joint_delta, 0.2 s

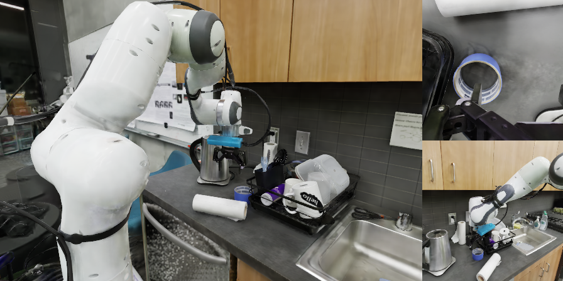R joints 9 32 14 -102 -10 133 7, 605 249 131, 0 0 -100, -37 93 0, 89. Camera -92 -414 507, 65 73 -24, 75 -67 -1

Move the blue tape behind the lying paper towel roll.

R501505499507499499500499
